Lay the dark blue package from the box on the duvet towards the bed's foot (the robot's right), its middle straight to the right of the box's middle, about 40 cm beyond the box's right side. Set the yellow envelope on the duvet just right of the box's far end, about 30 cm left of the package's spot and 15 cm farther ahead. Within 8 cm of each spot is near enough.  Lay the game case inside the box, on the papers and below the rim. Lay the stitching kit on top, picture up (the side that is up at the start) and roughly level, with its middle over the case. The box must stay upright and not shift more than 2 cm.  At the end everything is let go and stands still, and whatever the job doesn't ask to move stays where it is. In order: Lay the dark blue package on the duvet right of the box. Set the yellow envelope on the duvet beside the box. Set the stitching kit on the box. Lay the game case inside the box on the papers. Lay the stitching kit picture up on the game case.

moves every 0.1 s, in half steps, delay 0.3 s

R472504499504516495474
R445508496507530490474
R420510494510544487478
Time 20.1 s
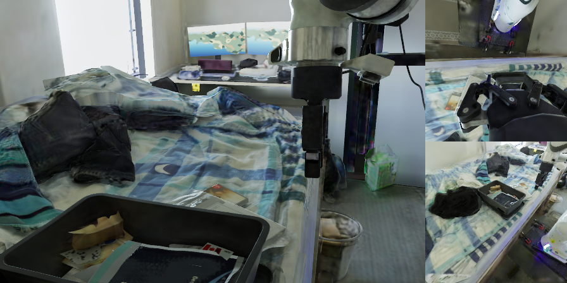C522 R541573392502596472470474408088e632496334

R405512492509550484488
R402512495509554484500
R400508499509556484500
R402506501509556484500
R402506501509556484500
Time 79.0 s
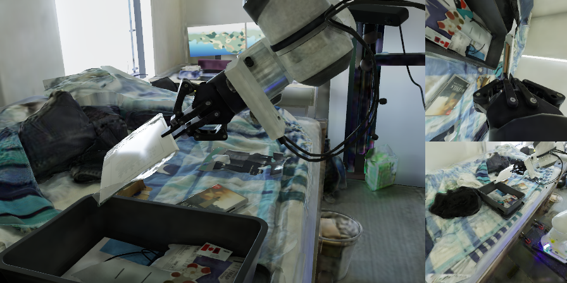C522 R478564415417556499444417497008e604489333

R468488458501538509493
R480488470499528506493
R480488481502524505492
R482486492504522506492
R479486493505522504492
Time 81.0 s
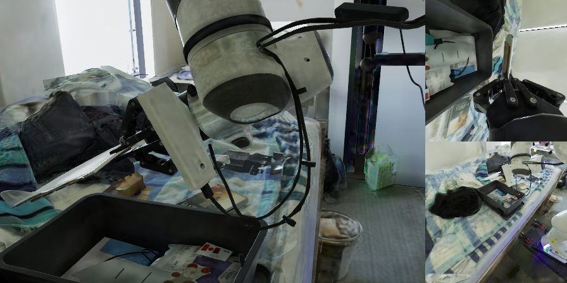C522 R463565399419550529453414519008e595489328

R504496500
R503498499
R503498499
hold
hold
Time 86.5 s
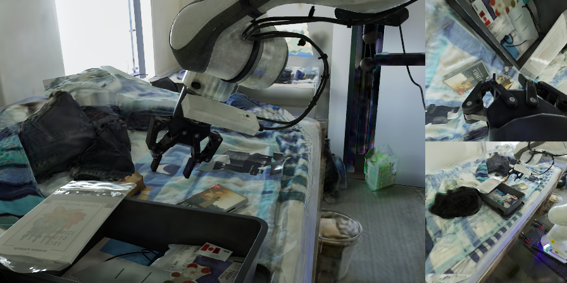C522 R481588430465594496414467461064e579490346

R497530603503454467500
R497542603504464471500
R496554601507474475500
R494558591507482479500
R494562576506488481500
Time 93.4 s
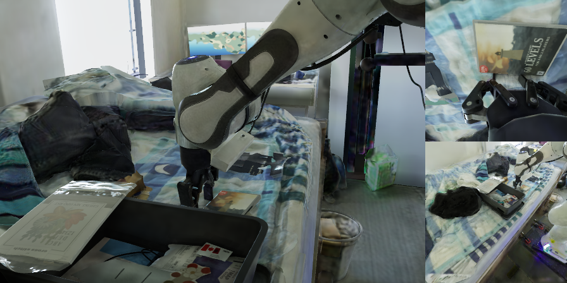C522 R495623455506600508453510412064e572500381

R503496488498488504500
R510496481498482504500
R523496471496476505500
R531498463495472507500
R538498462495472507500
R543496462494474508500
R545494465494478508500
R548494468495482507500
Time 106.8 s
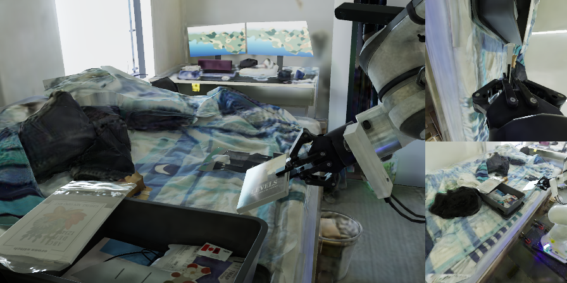C522 R532585433416554510447416506011e594490323

R447434440495444491490
R443456434494444489490
R462478451493458491490
R463494449494462489490
R460502441496460489490
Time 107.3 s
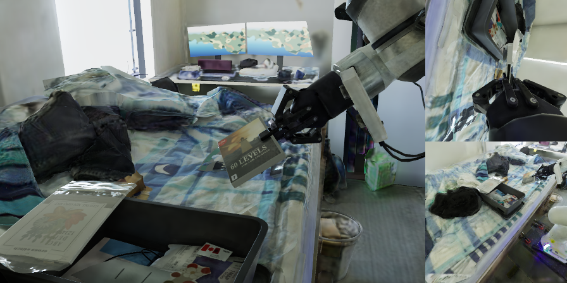C522 R522568424420557483445418485011e596491322

R464504441498462490490
R460504437499458491490
R457504434499454491490
R464504441499458491490
R461506440499456491490
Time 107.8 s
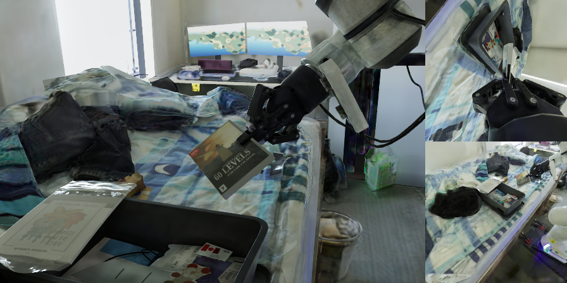C522 R513568415427560467445420476011e595489326

R460506437501454492490
R465506444501458492490
R464506441501456492490
R461504438501454492490
R467502445501456492490
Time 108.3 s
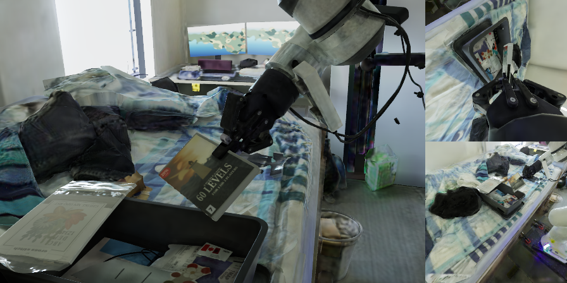C522 R502569401440563451450422461011e593489331

R465504444499456491490
R466504448499456491490
R468504452499458493490
R482502471501468494490
R490500478501472494490
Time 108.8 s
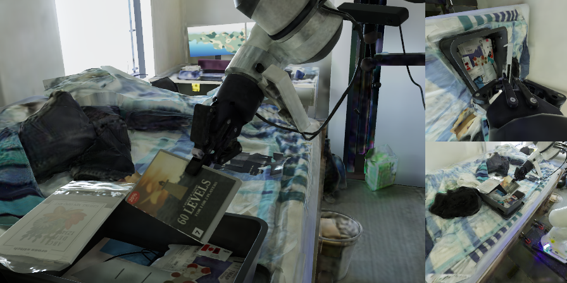C522 R493570390454566440457425451011e590488337

R495498481500474496490
R497498481500476496490
R499498482500478496490
R502498486501480494490
R505498489501480494490
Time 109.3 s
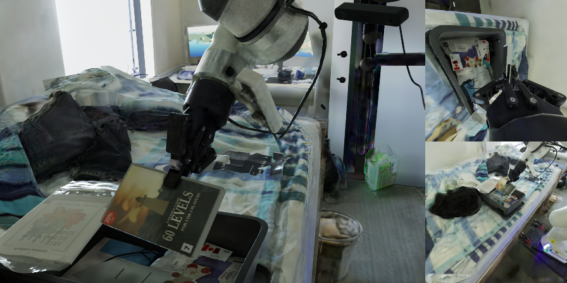C522 R486572383466567434464426444011e586488342

R506496492501482494490
R506496492500482496490
R506498492500484496490
R511498496500486496490
R513496499500488496490
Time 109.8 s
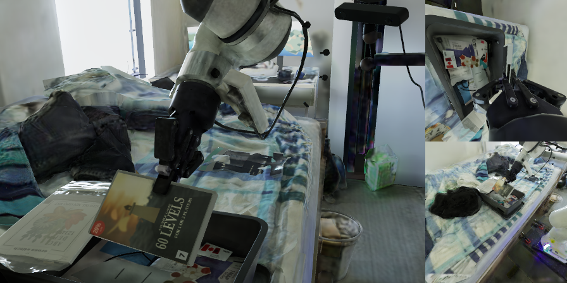C522 R483572379472567431468426441011e584488345

R518496503500490496490
R519496506500490496490
R520496504500492496490
R520496504500492496490
R517494505499494497490
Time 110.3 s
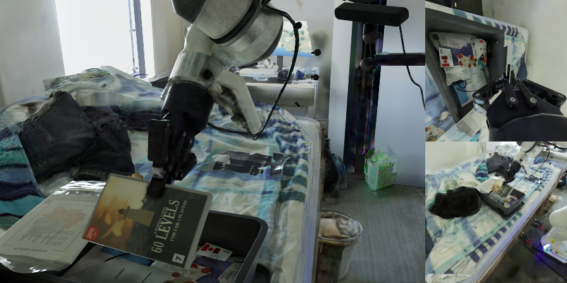C522 R481572378474567431469426440011e583488346

R512496507
R508496508
R504498506
hold
hold
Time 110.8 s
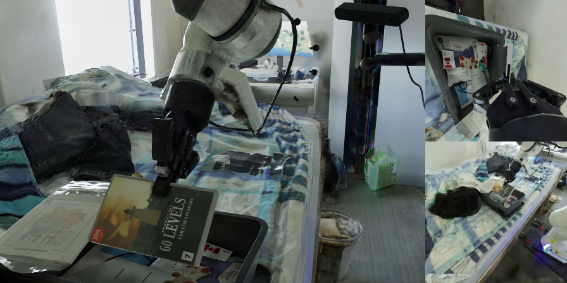C522 R484572378478568430470427439011e583489347

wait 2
R499530497
R500560496
R500568496
R500588496
R496598494
R496586494
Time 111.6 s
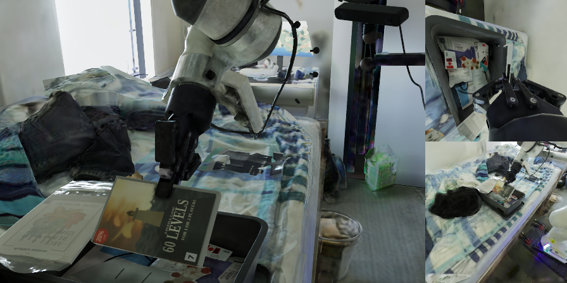C522 R484575379478566428471426440011e582489349

R495576491
R494566493
R494558493506504501490
R494552493506504501490
R494538493506504501490
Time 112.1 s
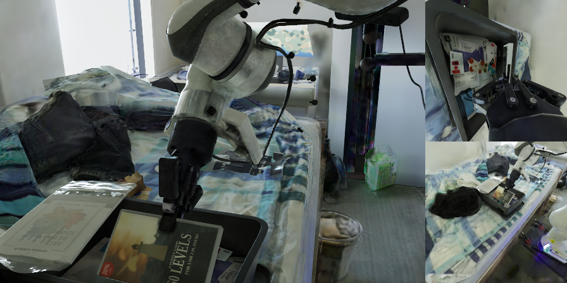C522 R485588378479566428471425440011e579490353

R494526493
R494516493
R494514493
R498516499509502499514
R501518503512502498508
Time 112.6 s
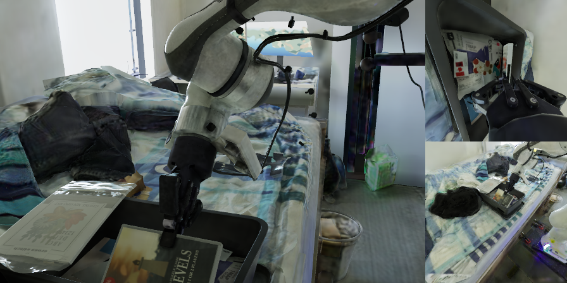C522 R485594378479566428470426440011e577490356

R508516512515500496513
R514516519520500493505
R516520520524500491509
R516522518529500488505
R516526513535500484505
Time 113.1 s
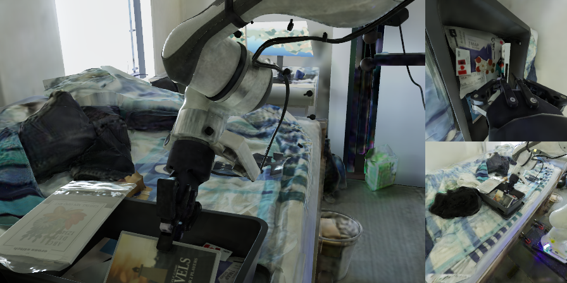C522 R484597380479570431470429437023e577490355

R518526510541502481500
R516516509538504482500
R518504510532506486500
R520494515527506488500
R521488518524506489500
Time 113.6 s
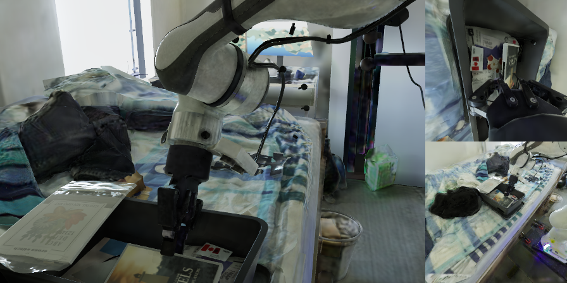C522 R485602384486582445469443424032e578490353

R514452517513520499500
R507418514504534511500
R502420512500546515520
R499432506496554515520
R497458501494558513516
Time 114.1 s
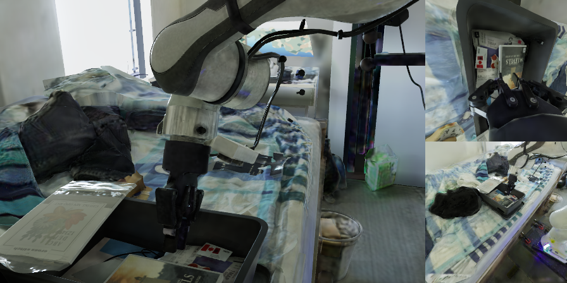C522 R486598387486589457464455418032e581489346

R494478499494560513507
R492490499494562513500
R491494501493562510500e543502451
R487494499493562510500e540504452
R484492497493560510500
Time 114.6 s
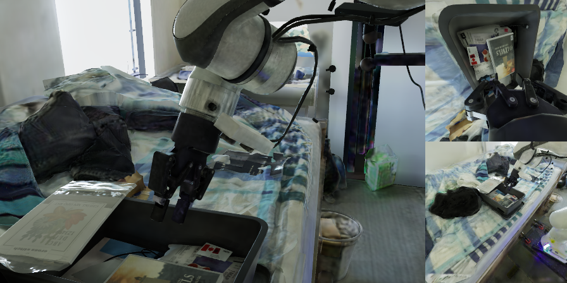C522 R483589389464585462446448434052e588488337

R484492497493560512500
R485492500493562512500
R485494500493562512500
R486494498493560512500
R486494498493560512500
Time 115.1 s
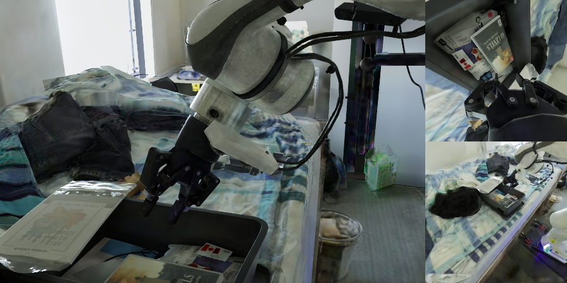C522 R478589390449582474432443454052e592489331

R485494500491560511500
R485494500491560511500
R484496502490560513500
R487496501490556513500
R488498502491554511500
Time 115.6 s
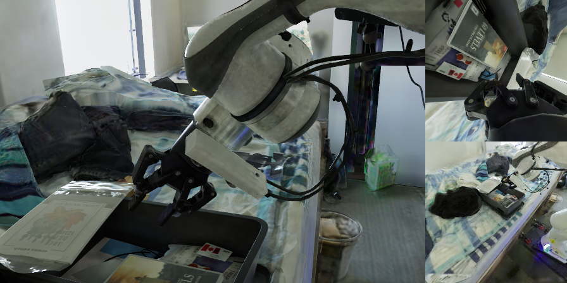C522 R473588392436576494425435484052e594489326

R490500502492544509500
R488502503492542509500
R484504506489544511500
R481504505490542509500
R481504503491530507500
